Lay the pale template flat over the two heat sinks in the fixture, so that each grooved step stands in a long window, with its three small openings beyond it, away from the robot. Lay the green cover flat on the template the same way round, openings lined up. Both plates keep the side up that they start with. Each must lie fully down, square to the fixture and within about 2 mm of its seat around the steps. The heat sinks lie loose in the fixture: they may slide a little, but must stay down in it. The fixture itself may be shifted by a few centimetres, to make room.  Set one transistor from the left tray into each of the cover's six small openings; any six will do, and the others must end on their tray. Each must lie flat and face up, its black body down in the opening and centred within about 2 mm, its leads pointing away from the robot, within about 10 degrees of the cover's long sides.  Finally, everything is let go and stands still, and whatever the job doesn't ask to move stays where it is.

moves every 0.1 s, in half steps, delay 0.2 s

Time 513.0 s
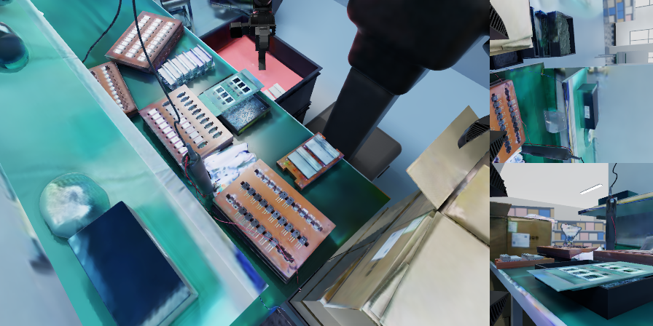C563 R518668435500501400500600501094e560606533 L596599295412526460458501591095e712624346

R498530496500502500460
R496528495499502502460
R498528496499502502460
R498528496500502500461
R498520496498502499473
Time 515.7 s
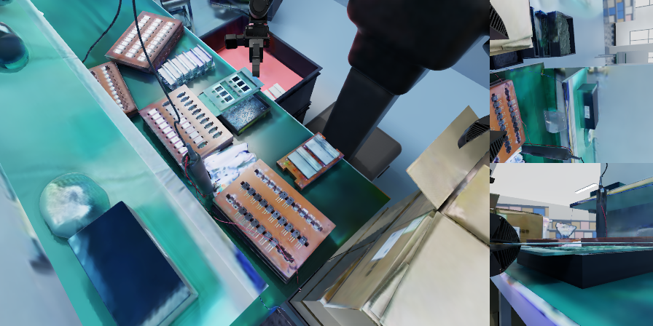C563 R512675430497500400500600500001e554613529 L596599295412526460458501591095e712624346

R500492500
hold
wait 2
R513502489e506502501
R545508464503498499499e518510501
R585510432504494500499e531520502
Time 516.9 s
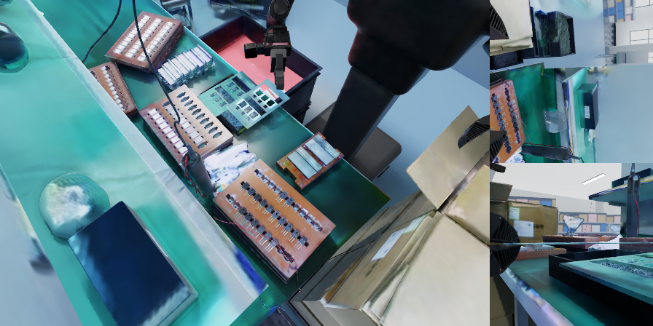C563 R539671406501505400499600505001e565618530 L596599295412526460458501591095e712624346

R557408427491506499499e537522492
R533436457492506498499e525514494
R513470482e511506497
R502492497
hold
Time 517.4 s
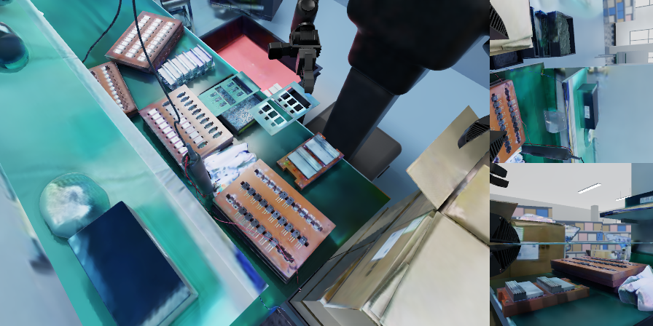C563 R552655390497500400500600500001e574623528 L596599295412526460458501591095e712624346

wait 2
R498506496e504506498
R501526487502504501499e513524487
R507552472503508499499e524546472
R521568452502510497499e533566457
R541570431502506497499e535578442
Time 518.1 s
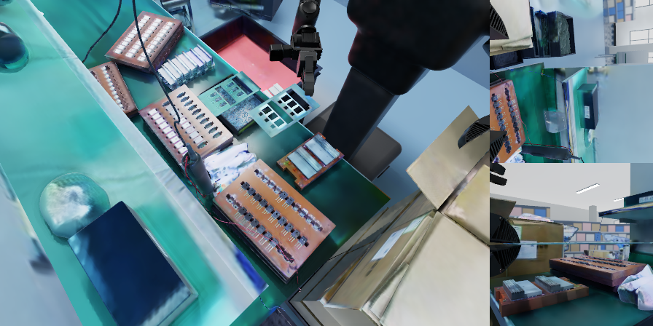C563 R552660388494501400499600501001e576628525 L596599295412526460458501591095e712624346

R564560412e531580428
R580544401498496499499e524576424
R588526403497492498499e517566424
R578512420496490500499e512550437
R554504448497492501499e506530459
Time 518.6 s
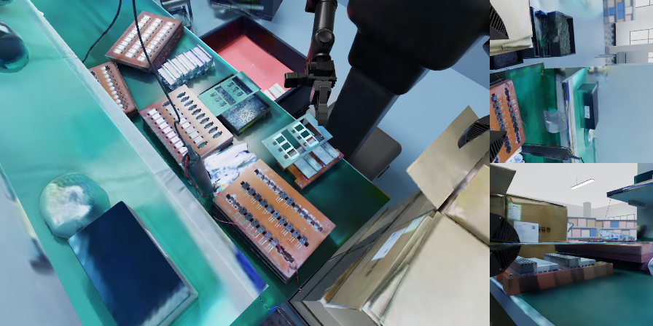C563 R567673367494502400500600502001e583644511 L596599295412526460458501591095e712624346

R522502478e501512482
R504502493
R501502498
hold
hold
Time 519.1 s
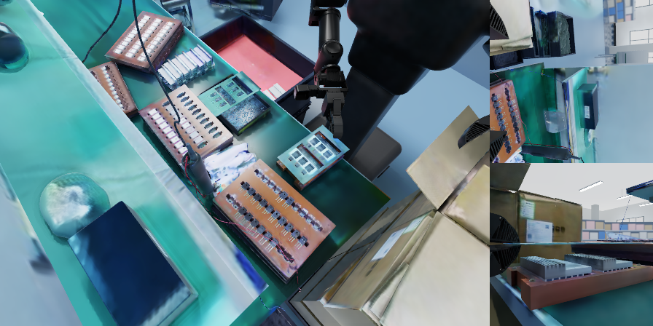C563 R574673361497500400500600500001e584649504 L596599295412526460458501591095e712624346

hold
R502506501
R501510503
R501512503
R501510503
R502510501
R502504501
R500504500
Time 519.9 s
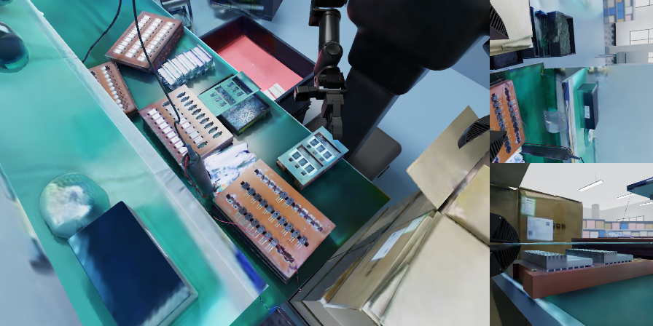C563 R574676361497501400500600501001e584649504 L596599295412526460458501591095e712624346

R500506500
R500508500
R500506500
R500506500
R500504500
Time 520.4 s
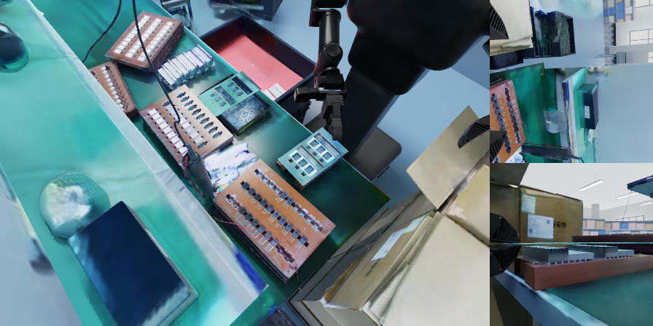C563 R575678361497501400500600501001e584649504 L596599295412526460458501591095e712624346

R500504500
R498506499
R498508499
R498504499
R500504500
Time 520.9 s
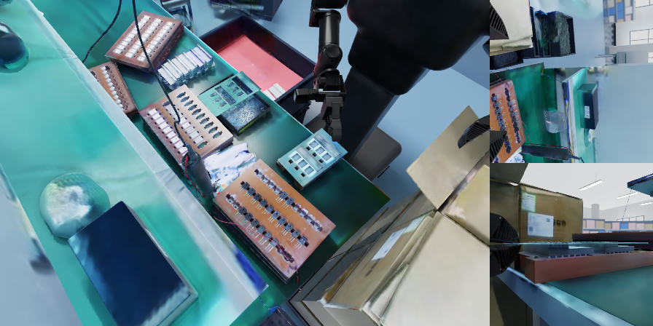C563 R575679361497501400500600501001e585650503 L596599295412526460458501591095e712624346

R500506500
R500504500
hold
hold
hold
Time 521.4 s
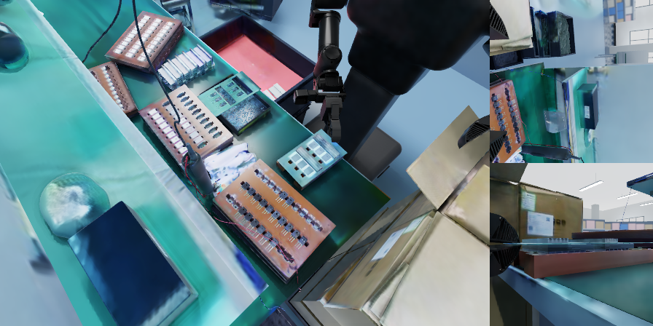C563 R575680361497500400500600500001e584650503 L596599295412526460458501591095e712624346

R500502500500500500514
R500502500500500500510
R500500500500500500508
hold
hold
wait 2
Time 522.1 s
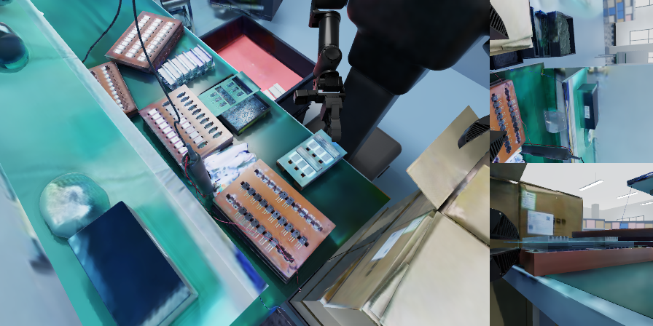C563 R575680361497501400500600501009e584649504 L596599295412526460458501591095e712624346

R500498512
R499500525
R498504534
R498504531
R497502528
R497502524
R497500517
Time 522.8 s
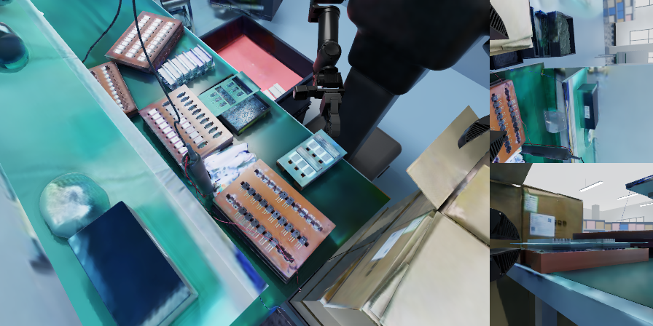C563 R575680368497500400500600500009e584647508 L596599295412526460458501591095e712624346

R499498513
R498494511
R499492506
R498484503
R498476503
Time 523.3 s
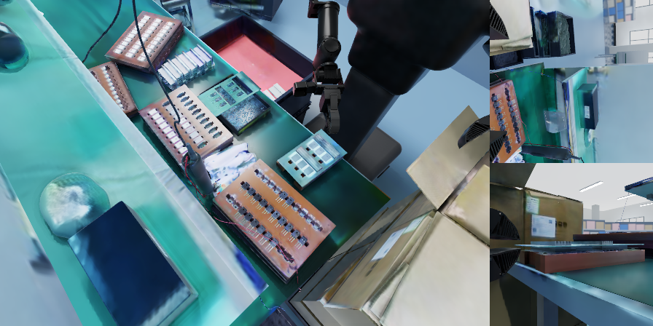C563 R575679370497500400500600500009e583645510 L596599295412526460458501591095e712624346

R498472503
R499472502
R499472502
R498476503
R498488503
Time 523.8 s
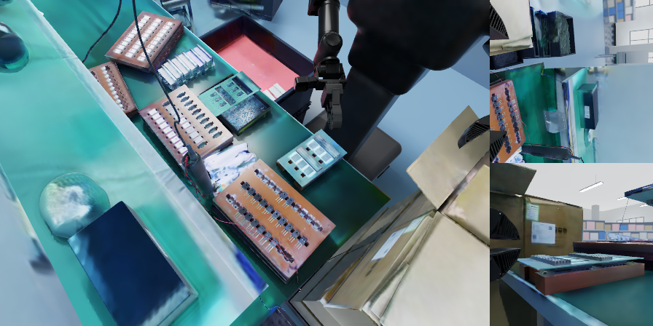C563 R575672370497500400500600500009e583643512 L596599295412526460458501591095e712624346

hold
hold
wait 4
R494502506e501498503
R478508522500502500500e499488513
R457510544503504499500e495474527
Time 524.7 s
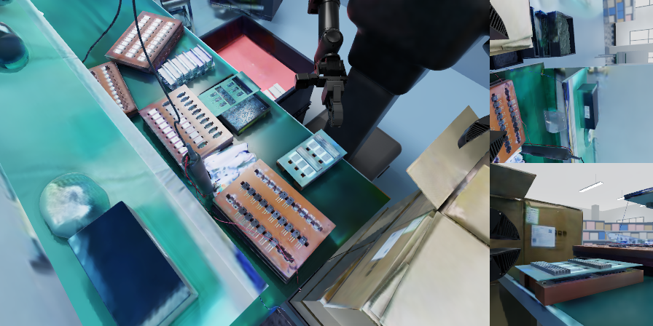C563 R574670371497501400500600501009e582641514 L596599295412526460458501591095e712624346

R439512564e493460540
R429504576503502499500e488450544
R425496583e483442548
R432482583e481436547
R440472578501496503500e479436543
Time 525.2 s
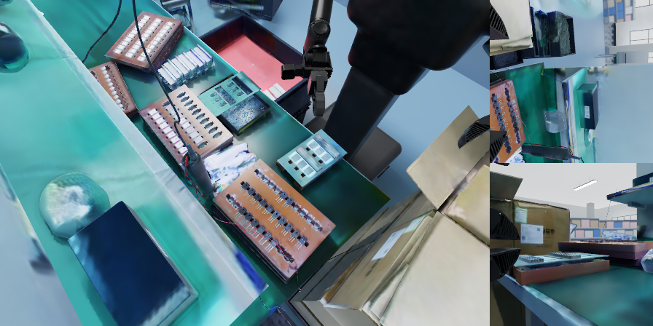C563 R559671387494502400502600502009e580632522 L596599295412526460458501591095e712624346

R448462567498494503500e477438535
R459460553498494503500e476446528
R476466537499494502500e483458520
R488478521e491474511
R495492509e495490504
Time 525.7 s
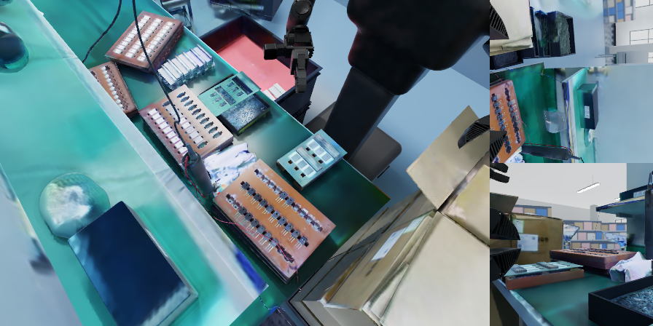C563 R547663402498501400500600501009e575619530 L596599295412526460458501591095e712624346

hold
hold
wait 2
R493510512e495498501
R463534543502494501500e476494502
R421556581505492503500e455488501
